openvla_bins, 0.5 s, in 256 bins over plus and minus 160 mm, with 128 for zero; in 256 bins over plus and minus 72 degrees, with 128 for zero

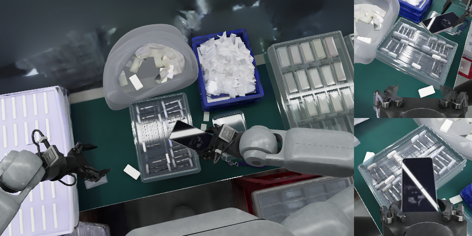R 85 81 1102, -42 4 91, 41 -88 23, 78. L -234 128 1018, 50 -3 87, 58 76 -31, 89. Camera 1231, 0 -20 -98

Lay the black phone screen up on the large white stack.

26 141 126 128 120 85 178 171 105 149 137 122 165 255
